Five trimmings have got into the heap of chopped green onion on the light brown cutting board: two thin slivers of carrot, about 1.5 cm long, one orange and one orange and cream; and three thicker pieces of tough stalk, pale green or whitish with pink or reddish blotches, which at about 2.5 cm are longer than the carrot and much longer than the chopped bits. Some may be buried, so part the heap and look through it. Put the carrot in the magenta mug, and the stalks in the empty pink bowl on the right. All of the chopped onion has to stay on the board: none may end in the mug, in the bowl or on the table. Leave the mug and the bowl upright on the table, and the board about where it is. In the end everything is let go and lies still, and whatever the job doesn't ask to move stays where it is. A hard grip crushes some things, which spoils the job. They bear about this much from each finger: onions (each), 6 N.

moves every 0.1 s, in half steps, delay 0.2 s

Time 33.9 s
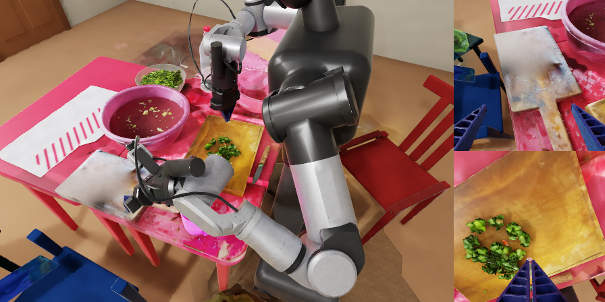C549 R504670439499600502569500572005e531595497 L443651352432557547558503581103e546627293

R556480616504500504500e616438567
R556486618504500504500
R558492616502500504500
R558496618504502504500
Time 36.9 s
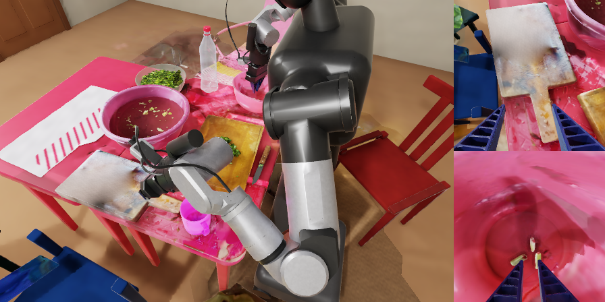C549 R535684506492599508570499572019e585571515 L448657359442573536553501585050e531628296

R482420482 L561536614470490451484e290418600
R485444490 L564536605473488457495e332398602
R493472495 L569538595478486466500
R494490499 L572534599485486474500
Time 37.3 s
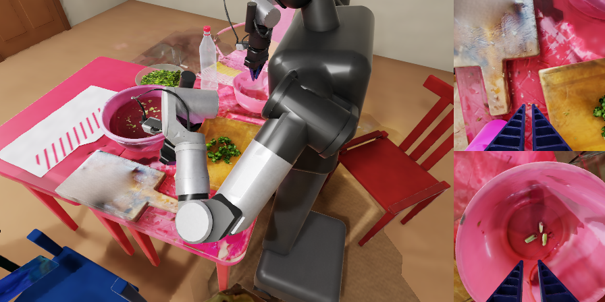C549 R533666501492599508569500572019e589562513 L462665382472595515545499589009e491623315

L584532599490486479500e467492618
L582528597492484485500e485498612
L586530597496486486500
L585530595497486488500
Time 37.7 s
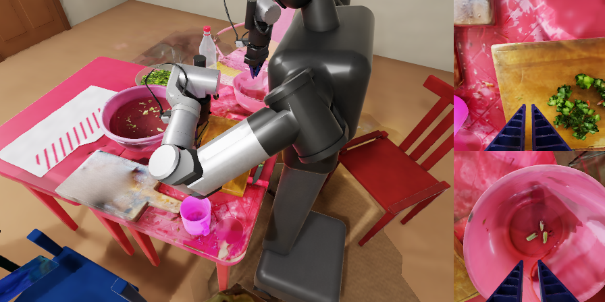C549 R532664501492599508569500572019e589560512 L478672402490599503534500594009e477617339

L574542584497486490500
L565552573497488490500e518502572
L534554536497492494500e502490534
L507548509
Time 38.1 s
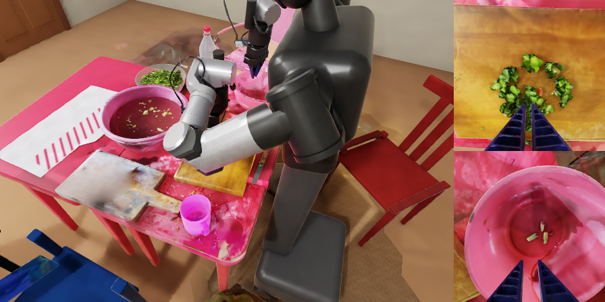C549 R532664501491599509569500572019e589560512 L495680421499600501524499597009e481621358

L496528496
L500510498
hold
hold
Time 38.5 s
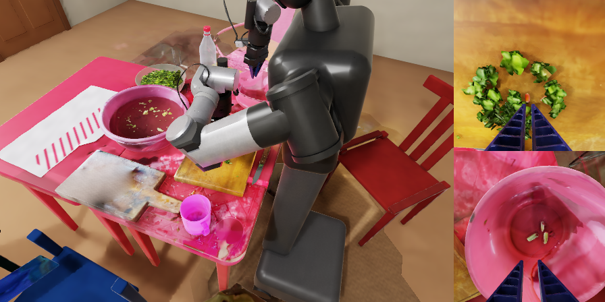C549 R532664501491599509569500572019e589560512 L497687424500600500521500598009e482620362

L506512497500494500495
L509524495500486500495
L511528495500490498500
L512526497e488484499
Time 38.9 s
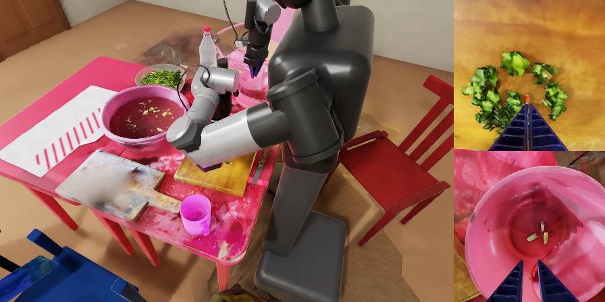C549 R532664501491599509569500572019e589560512 L497688423499600500518500598002e482621361

L506516497500500500518e486480502
L494504497498500502518
L498500500500498502512
L498498500
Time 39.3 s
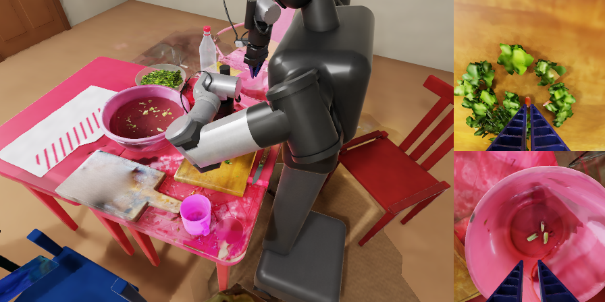C549 R532664501491599509569500572019e589560512 L500693423500600500515500599012e481620361

hold
hold
hold
hold
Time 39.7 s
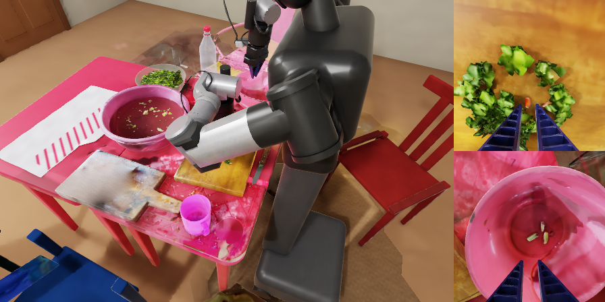C549 R532664501491599509569500572019e589560512 L499693423500600500515500599018e481620361

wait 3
L500504500500500500495
L500508500500500500495
L500508500
L500508500e490486503
L502510500e488482503
L498510498
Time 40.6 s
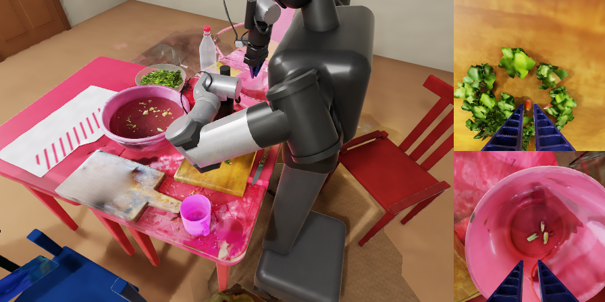C549 R532664501491599509569500572019e589560512 L499693423500600500515500599014e481620361

L500500500
hold
L500500500
hold
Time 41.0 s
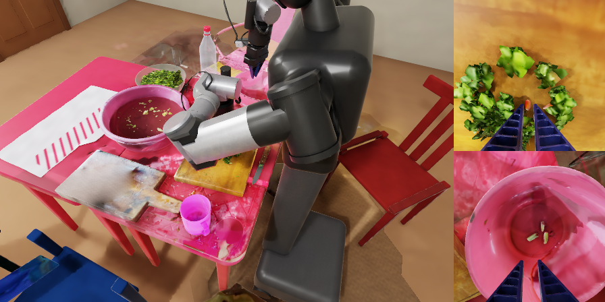C549 R532664501491599509569500572019e589560512 L499694423500600500515500599014e480618361

L500500500500500500495
L500500500500500500495
L500500500500500500495
L500500500500500500495
L500500500500500500495
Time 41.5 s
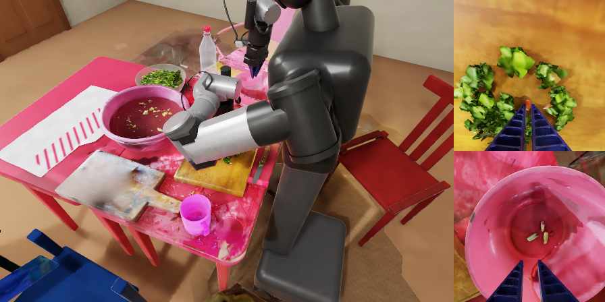C549 R532664501491599509569500572019e589560512 L499694423500600500515500599007e480618361

hold
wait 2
L500484500500500500508
L500470500
L498448500
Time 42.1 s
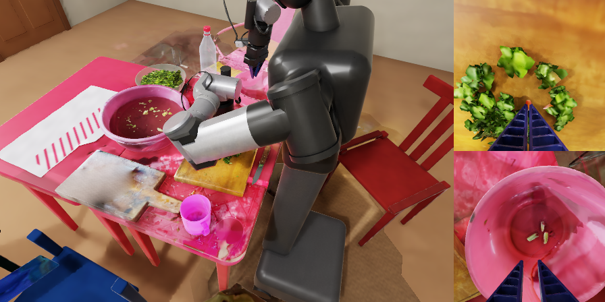C549 R532664501491599509569500572019e589560512 L499693423500600500515500599004e479617361

L498432496
L493420491e469444495
L490418485e467434490
L487444489
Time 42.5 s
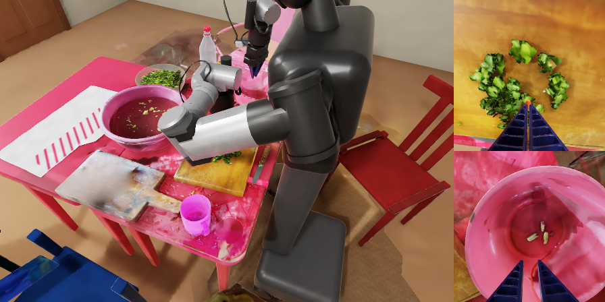C549 R532664501491599509569500572019e589560512 L499680421501600500514500599004e476611361

L493472495
L500490496
L500496500e494480501
Le494482501
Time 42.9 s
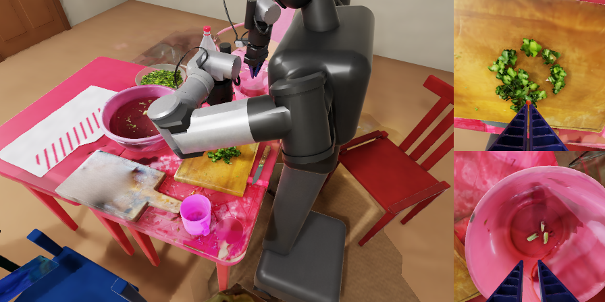C549 R532664501491599509569500572019e589560512 L498672420500600500515500599004e473604360

hold
hold
hold
L496498482
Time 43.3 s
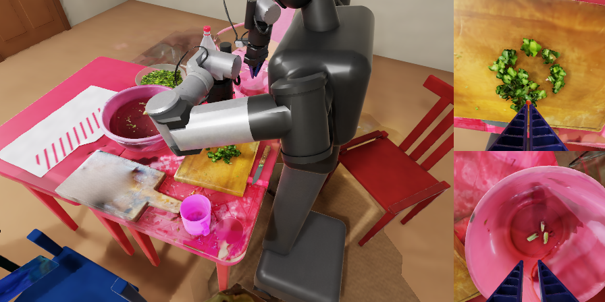C549 R532664501491599509569500572019e589560512 L498672420500600500515500599004e472602359

L490496463
L481492424
L476488392e481466389
L472488376e491456368
L469490373
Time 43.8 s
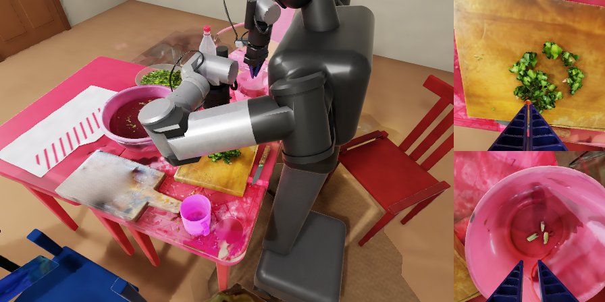C549 R532664501491599509569500572019e589560512 L494671408499600500514500599004e470600348

L471494370
L471496370
L473498370
L473500372
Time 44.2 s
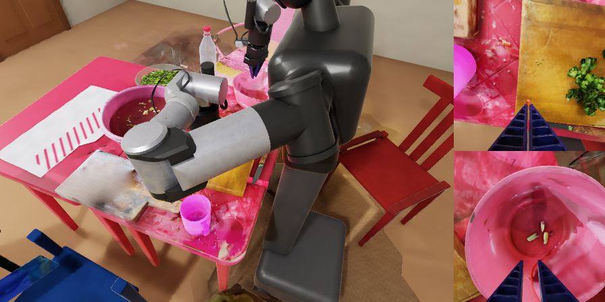C549 R532664501491599509569500572019e589560512 L486669379499600500515500599004e475589317

L474500374e581436394
L472500378e583430416
L480502412
L487502441
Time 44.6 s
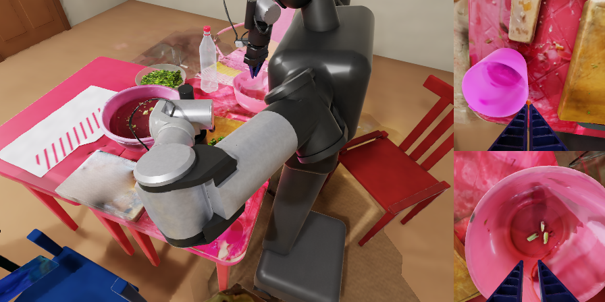C549 R532664501491599509569500572019e589560512 L481669356499600501516499599004e486578297

L497502474
L499502490
hold
hold
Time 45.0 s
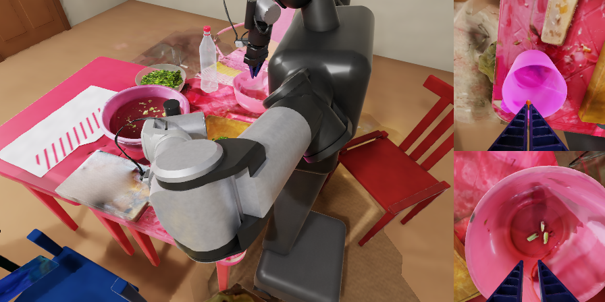C549 R532664501491599509569500572019e589560512 L478669345499600500515500599004e494570290

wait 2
L505516506
L505530511
L505554509
L503572506
L504580502
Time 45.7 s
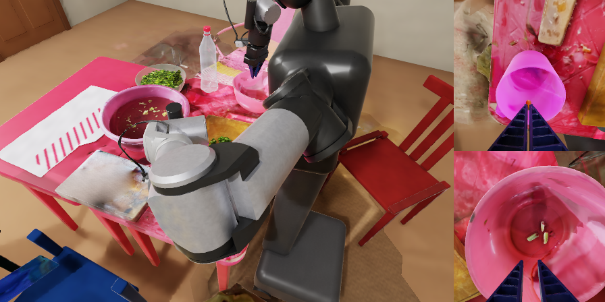C549 R532664501491599509569500572019e589560512 L478673347499600500515500599004e492574291

L504578500
L504562498
L504546498
L500524498500500498514
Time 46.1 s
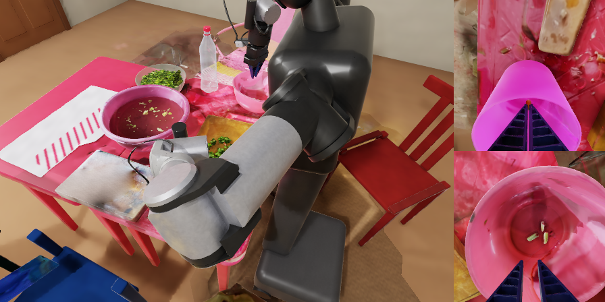C549 R532664501491599509569500572019e589560512 L479688348499600500515500599004e490585293

L500508498500500498507
hold
hold
hold
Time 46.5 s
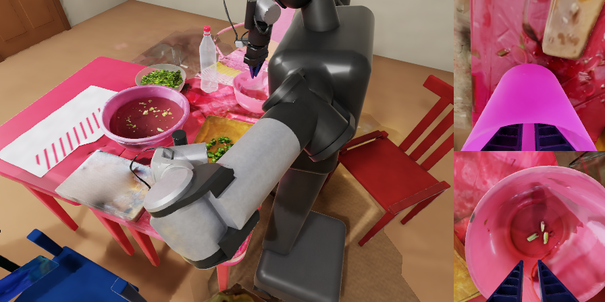C549 R532664501491599509569500572019e589560512 L479693347500600500515500599013e489588294

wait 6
L500484500
L500468500
L496436498
L498412498
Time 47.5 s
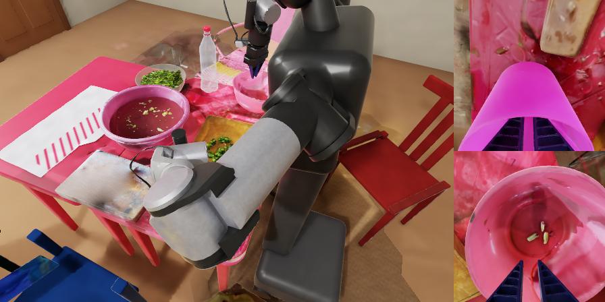C549 R532664501491599509569500572019e589560512 L479691348501600501515499599012e489586293

L494400503
L496398504
L507432545500518502500
L520466586500536504500
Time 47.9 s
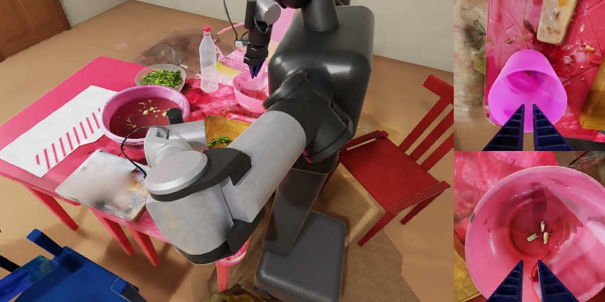C549 R532664501491599509569500572019e589560512 L480674348502600500515499599012e490577293

L533492615502544502500
L531504615500544502500e429604599
L535514617500544500500e437598618
L533518617502542500500
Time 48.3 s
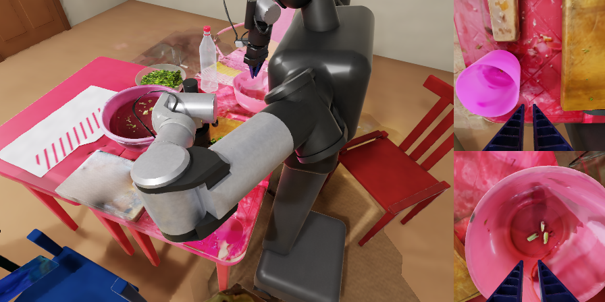C549 R532664501491599509569500572019e589560512 L485668368500600500543500590012e480587307

L531520613500544500500
L531522613498544502500
L531522613500542502500
L531524611500542500500e495504631
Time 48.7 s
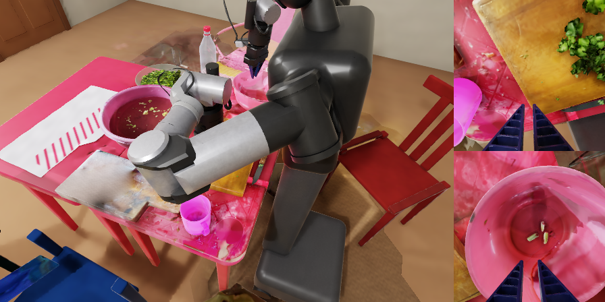C549 R532664501491599509569500572019e589560512 L493672393501600500569499572012e472600333

L529524609498542502500e505492628
L529522611498544502500
L525538594500536502500
L517552577500526502500
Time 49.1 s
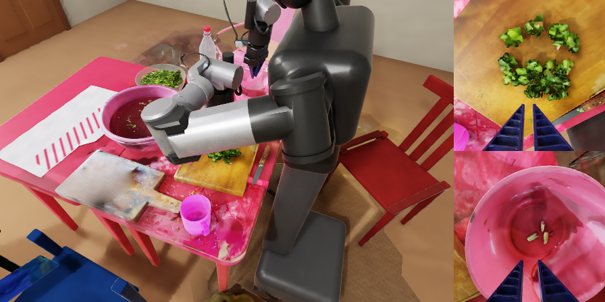C549 R532664501491599509569500572019e589560512 L499676413501600500587499550012e471603356

L508552535498512500500
L499542510
L496526496
L502510498
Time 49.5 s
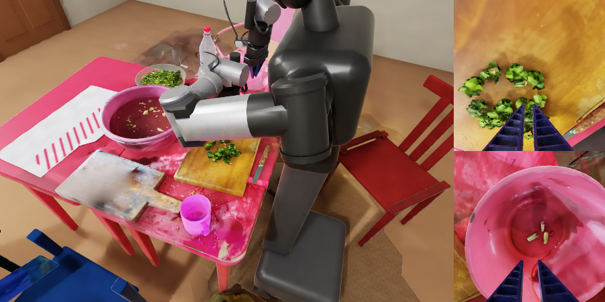C549 R532664501491599509569500572019e589560512 L503685426501600501594499535012e476606370

hold
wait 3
L500512500500500500495
L498522498500500500495
L498526500500500500495
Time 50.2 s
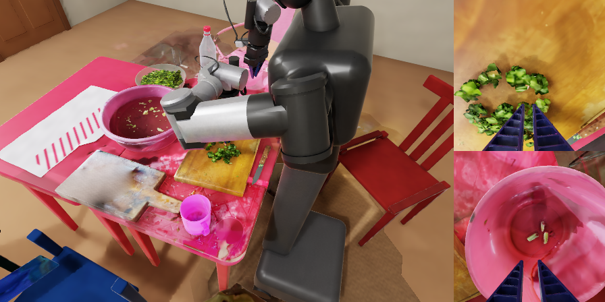C549 R532664501491599509569500572019e589560512 L502688426501600500593499536010e477608369

L498526504
L497514510
L494504515
L495498511500500500519
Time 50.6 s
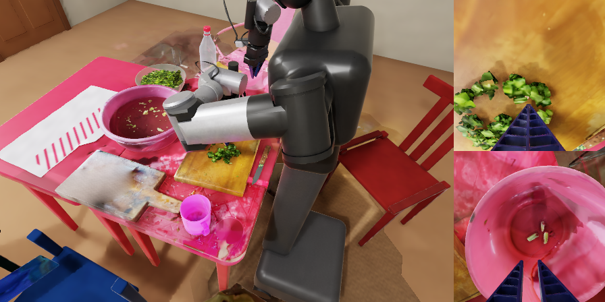C549 R532664501491599509569500572019e589560512 L502692427500600501594499535000e478610370

L496498504500500500519
L498498502500500500513
hold
hold
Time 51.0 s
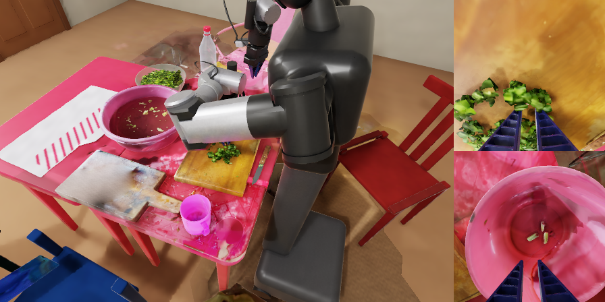C549 R532664501491599509569500572019e589560512 L501693428500600500593500536019e479610371

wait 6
L500504500
L500508500
L500508498
L500510498
L500510498
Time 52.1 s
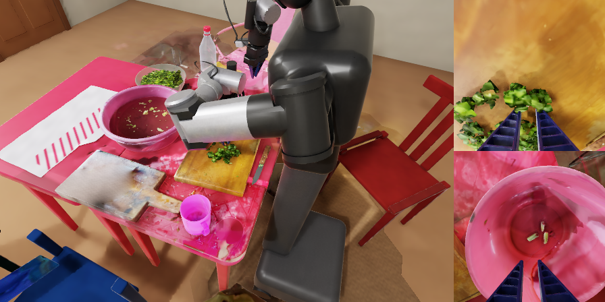C549 R532664501491599509569500572019e589560512 L501693428500600501593499536019e479610371

L502510498
L500500500
hold
L500500500
hold
L500500498500500500495
L500500498500500500495
L500500500500500500495
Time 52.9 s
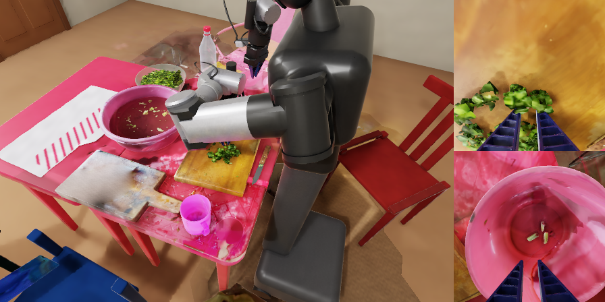C549 R532664501491599509569500572019e589560512 L501693428501600500593499536019e479610371

L500500500500500500495
L500500498500500500495
L500500498500500500495
L500500500500500500495
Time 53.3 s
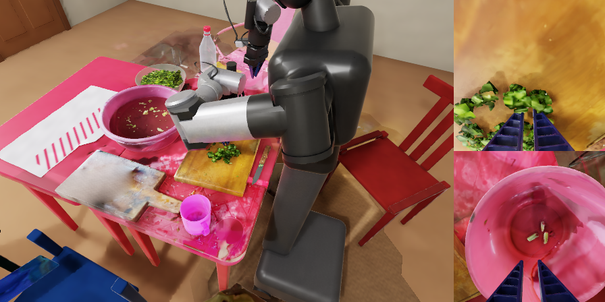C549 R532664501491599509569500572019e589560512 L501693428501600500594499535011e479610371

L500500500500500500495
hold
hold
hold
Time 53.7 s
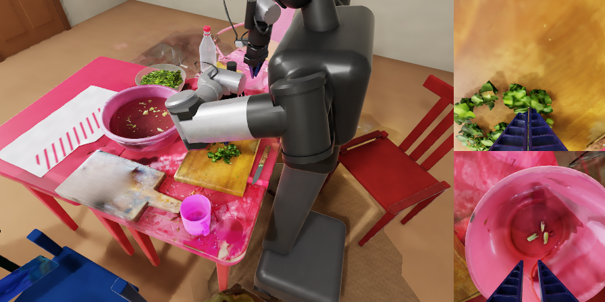C549 R532664501491599509569500572019e589560512 L501693428501600500594499535003e479609371

L500500500500500500508
L500486500
L500472500
L498446498
L496430496
L491420493
L488418485
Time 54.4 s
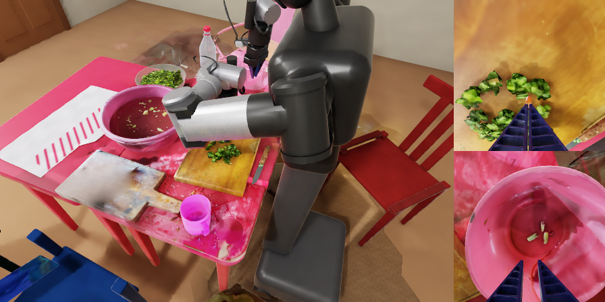C549 R532664501491599509569500572019e589560512 L501686428501600500594499535004e477607371

L491444489
L495470494
L500490496e492474501
L498496500e494478503
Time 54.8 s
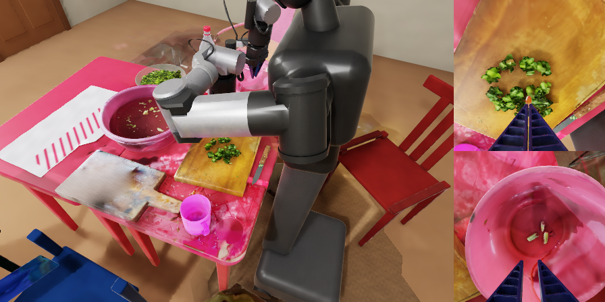C549 R532664501491599509569500572019e589560512 L500673425501600500594499535004e474600368

hold
hold
hold
L496498484
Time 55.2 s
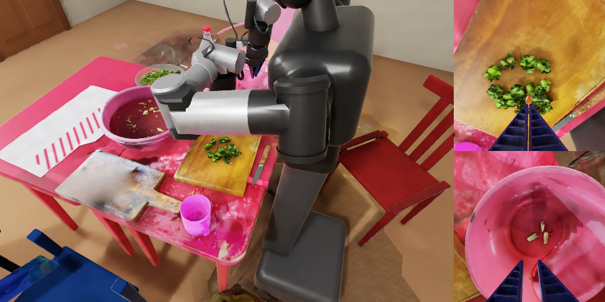C549 R532664501491599509569500572019e589560512 L500672425501600501594499535004e473597368

L493496471
L484494433
L479490406
L475490390e477474390
L477490386e487472383
